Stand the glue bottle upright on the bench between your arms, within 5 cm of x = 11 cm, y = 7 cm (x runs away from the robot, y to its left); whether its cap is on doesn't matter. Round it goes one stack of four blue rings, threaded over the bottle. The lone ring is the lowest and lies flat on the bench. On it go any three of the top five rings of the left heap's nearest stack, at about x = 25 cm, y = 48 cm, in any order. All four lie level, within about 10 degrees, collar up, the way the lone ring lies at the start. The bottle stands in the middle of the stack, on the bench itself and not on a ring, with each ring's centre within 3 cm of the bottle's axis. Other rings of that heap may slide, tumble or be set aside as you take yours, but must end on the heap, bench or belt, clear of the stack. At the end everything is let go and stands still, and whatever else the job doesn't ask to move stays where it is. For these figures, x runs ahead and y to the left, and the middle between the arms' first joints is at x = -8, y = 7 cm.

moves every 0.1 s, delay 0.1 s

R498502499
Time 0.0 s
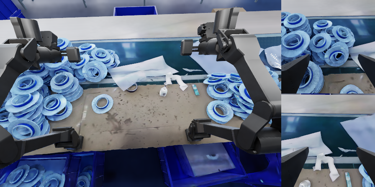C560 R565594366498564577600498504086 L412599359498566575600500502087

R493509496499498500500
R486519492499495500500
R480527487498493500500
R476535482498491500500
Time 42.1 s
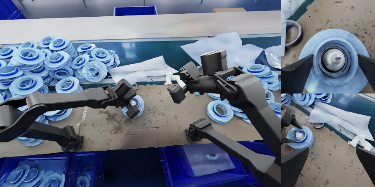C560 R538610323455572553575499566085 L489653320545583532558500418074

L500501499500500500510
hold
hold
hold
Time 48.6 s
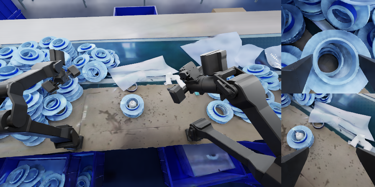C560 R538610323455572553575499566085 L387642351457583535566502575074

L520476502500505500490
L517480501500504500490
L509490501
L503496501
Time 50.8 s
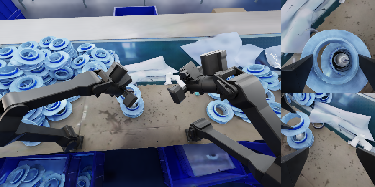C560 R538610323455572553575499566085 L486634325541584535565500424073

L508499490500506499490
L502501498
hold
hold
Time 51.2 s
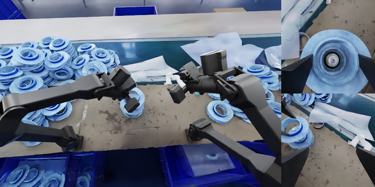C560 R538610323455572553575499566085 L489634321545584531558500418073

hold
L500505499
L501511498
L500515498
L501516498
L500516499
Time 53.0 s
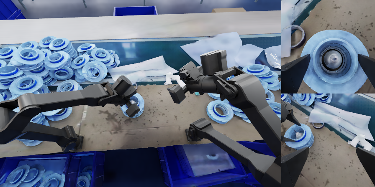C560 R538610323455572553575499566085 L489647320545584532558500418085

hold
hold
L498497499
L496492498
L493486496
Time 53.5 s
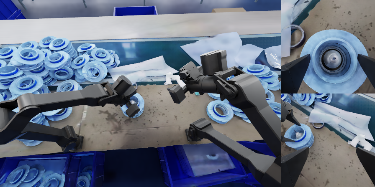C560 R538610323455572553575499566085 L489646320545584531557500418085

L490482494
L483474491
L477468487
L474465485
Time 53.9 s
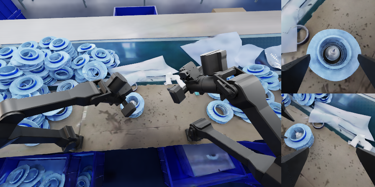C560 R538610323455572553575499566085 L484637317545584532558500418085

L474465485
L473466485
L473466485
L478473487
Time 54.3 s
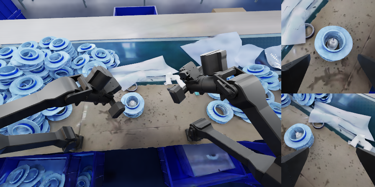C560 R538610323455572553575499566085 L474623312545584532558500418085

L483479490
L491490495
L497496498
hold
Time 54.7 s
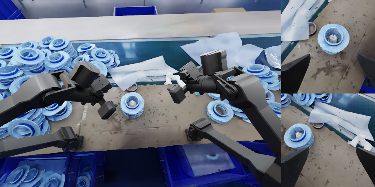C560 R538610323455572553575499566085 L468616308545584532558500418085

hold
hold
hold
hold
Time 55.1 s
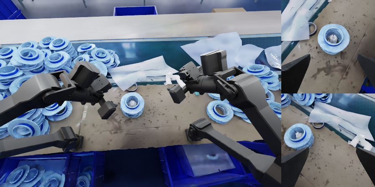C560 R538610323455572553575499566085 L468616308545583532558500418085

hold
hold
hold
hold
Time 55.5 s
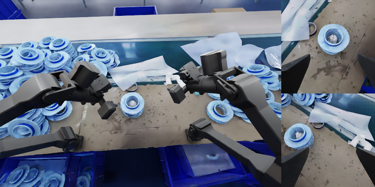C560 R538610323455572553575499566085 L468616308545583532558500418085

hold
hold
hold
hold
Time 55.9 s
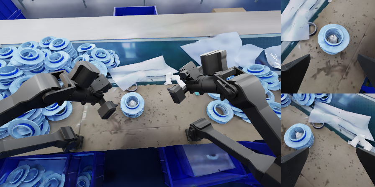C560 R538610323455572553575499566085 L468616308545583532558500418085

done
